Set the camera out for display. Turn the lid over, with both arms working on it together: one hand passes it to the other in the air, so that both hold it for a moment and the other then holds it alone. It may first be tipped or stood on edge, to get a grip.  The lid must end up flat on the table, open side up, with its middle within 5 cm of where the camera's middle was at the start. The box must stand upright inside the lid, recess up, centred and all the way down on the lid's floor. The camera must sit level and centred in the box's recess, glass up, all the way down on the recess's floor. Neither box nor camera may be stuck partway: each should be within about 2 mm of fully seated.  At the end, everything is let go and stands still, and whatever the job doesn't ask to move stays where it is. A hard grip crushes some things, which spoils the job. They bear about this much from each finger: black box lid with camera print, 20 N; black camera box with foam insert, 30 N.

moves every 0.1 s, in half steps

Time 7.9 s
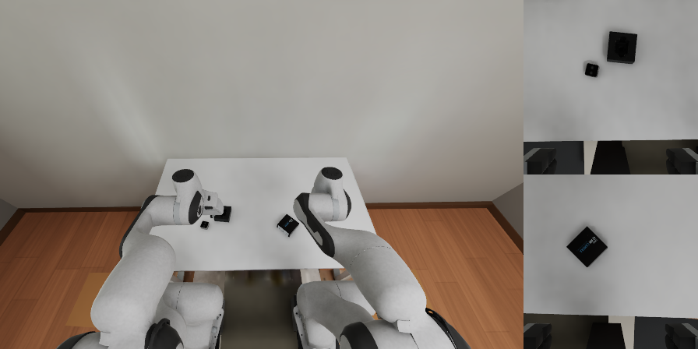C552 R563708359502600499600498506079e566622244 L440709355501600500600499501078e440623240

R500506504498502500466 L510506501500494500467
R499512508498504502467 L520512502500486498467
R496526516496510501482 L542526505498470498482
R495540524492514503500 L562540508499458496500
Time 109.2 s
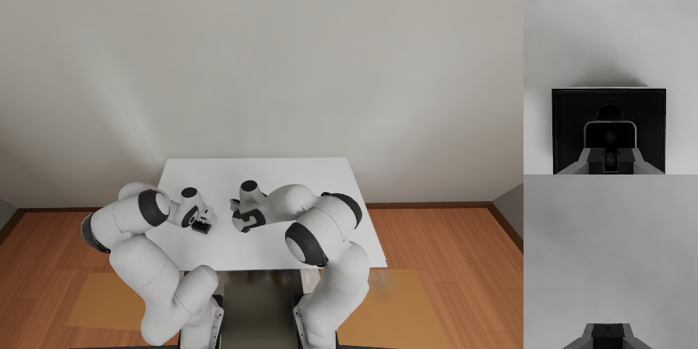C552 R490754377499600499594500467000e543625307 L422777381500600498595499468009e411634316

R500500500500500500506 L500530514
R500500500500500500506 L500530514
R500500500500500500506 L500530514
R500500500500500500506 L502530514506498501500
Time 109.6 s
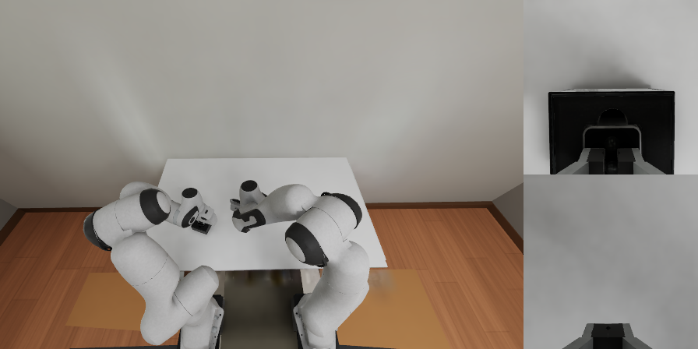C552 R490754377499600499594500467000e543625307 L422778382500600498594499467009e410636318

R500500500500500500506 L500500500500500500500
R500500500500500500506
R500500500500500500506
R500500500500500500506
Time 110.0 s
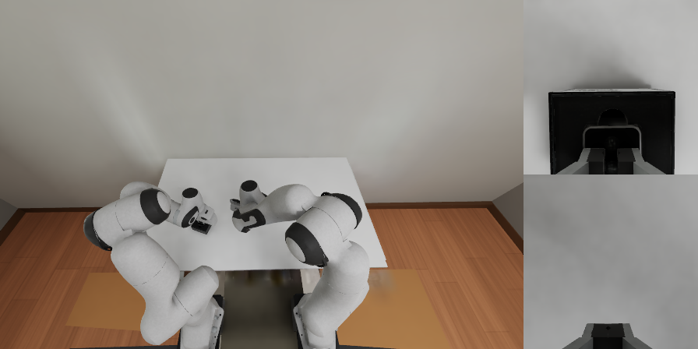C552 R490754377499600499594500467000e543625307 L422778382499600497594500467009e410635318

R500500500500500500540 L500480500500500500540
R500500500500500500540 L500460500500500500540
R500500500500500500540 L497436496500500500538
R500500500500500500525 L493422489502500502516
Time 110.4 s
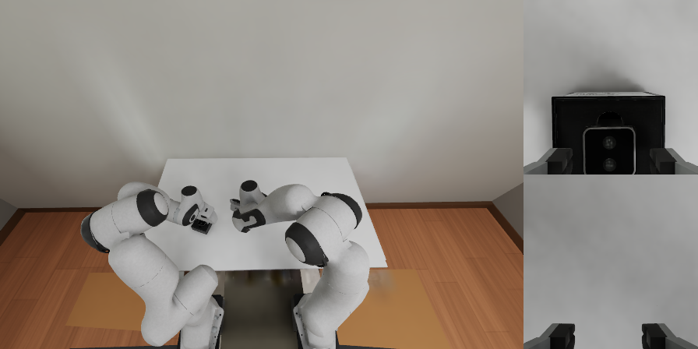C552 R490754377499600499594500467051e543625307 L422775383502600497595497467057e410634315

R500500500500500500514 L490418481501500504505
L489426474501500506500
L492438471501502506500
L493456475501502506500
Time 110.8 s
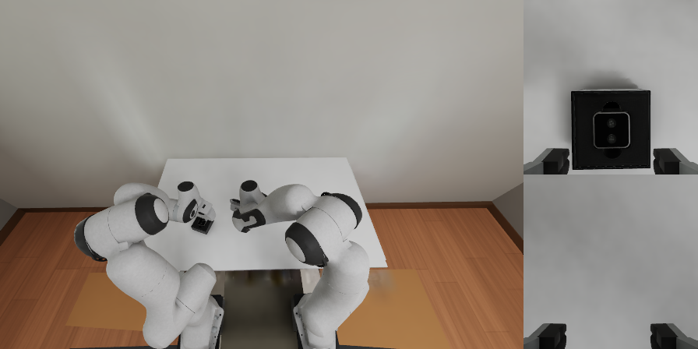C552 R490754377499600499594500467059e543625307 L422765382502600498594497467060e414628308

L493466477501500506500
L494472479
L494474481
L494474481
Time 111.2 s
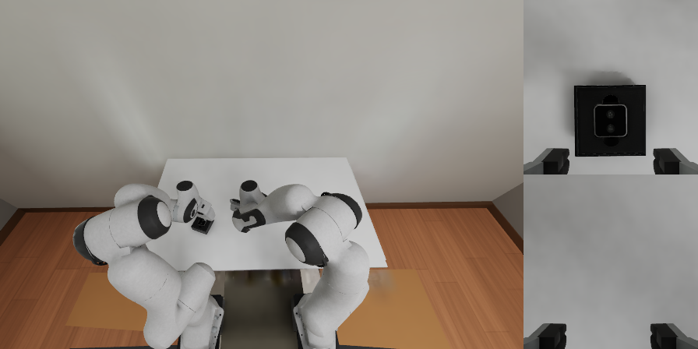C552 R490754377499600499594500467059e543625307 L421762381502600498594498467060e417625305

L492472481
L492472481
L492476483
L492480485499500506500
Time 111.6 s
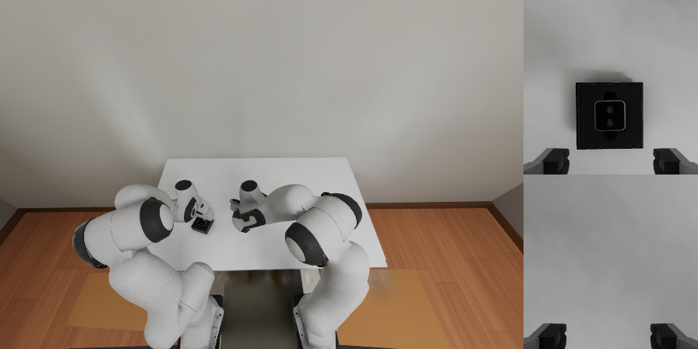C552 R490754377499600499594500467059e543625307 L421760380502600498594497467060e420624303

L494486487
L495490489
L495492489
L495492491
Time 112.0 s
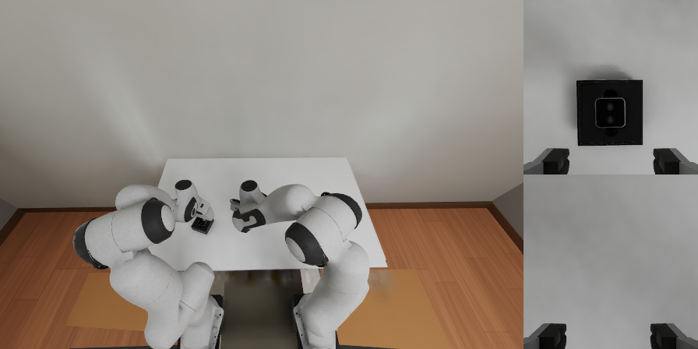C552 R490754377499600499594500467059e543625307 L421759379501600497594498467060e421623302

L495492491
L497492494
L499494496
hold
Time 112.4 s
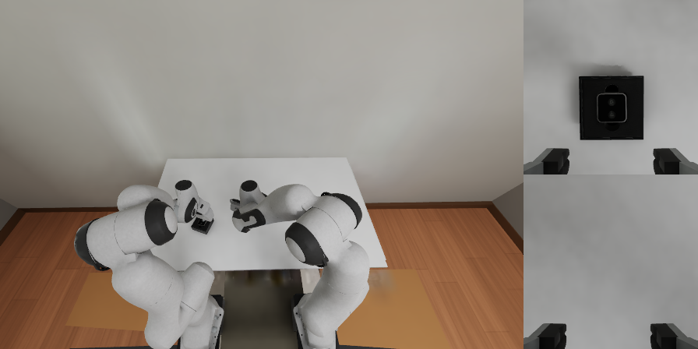C552 R490754377499600499594500467059e543625307 L420758378499600497594500467060e423622301

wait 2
L501504504
L501504504
L501504504
L501504504
L501504504
L501504504
L501504504
L501504504
L501504504
L501504504
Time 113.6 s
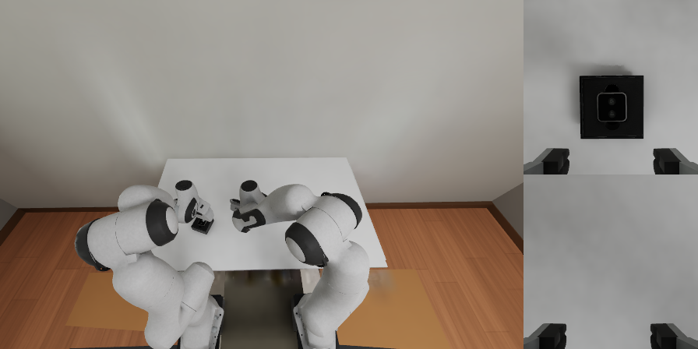C552 R490754377499600499594500467059e543625307 L420758378499600497594500467060e424622301

L502504502
L500502502
hold
L498498504
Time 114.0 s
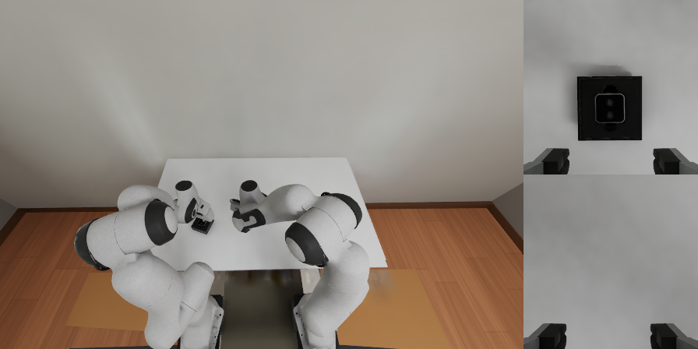C552 R490754377499600499594500467059e543625307 L421758378500600497594499467060e423622301

L496498503
hold
hold
hold
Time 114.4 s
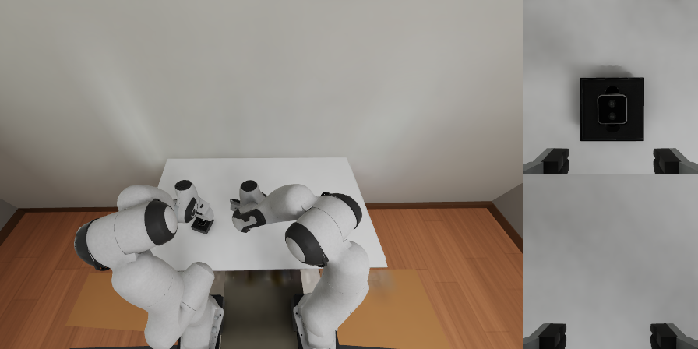C552 R490754377499600499594500467059e543625307 L420758379500600498595500467060e423622301

hold
hold
hold
hold
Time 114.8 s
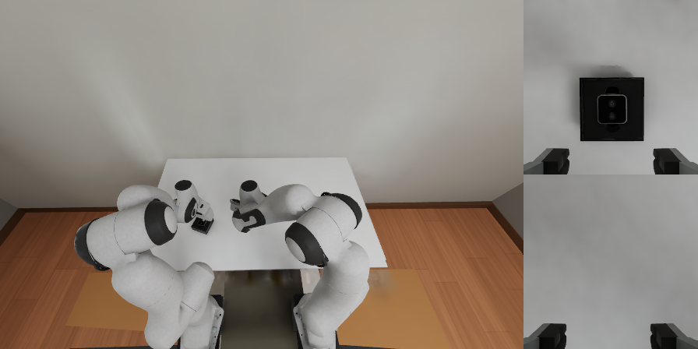C552 R490754377499600499594500467059e543625307 L420758379500600498595499468060e423622301

hold
hold
hold
hold
